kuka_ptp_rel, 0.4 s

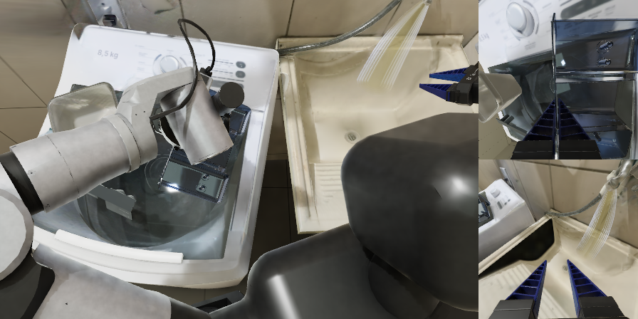R joints 37 -67 -58 -120 -110 59 -116, 343 -412 412, 74 35 -57, 41 -91 -3, 43. L joints 52 147 74 -123 87 67 48, 415 178 379, 47 6 -88, -54 -77 -34, 7. Camera 65 175 988, 37 -15 -92, -34 -94 2

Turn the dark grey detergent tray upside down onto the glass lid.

R: PTP_REL {A1 -13.58, A2 -10.11, A3 14.86, A4 14.96, A5 -24.39, A6 9.79, A7 -5.92}
R: GRIP(42.0)
L: PTP_REL {A1 -6.59, A2 -7.27, A3 7.45, A4 11.50, A5 24.02, A6 6.76, A7 16.29}
L: GRIP(0.0)
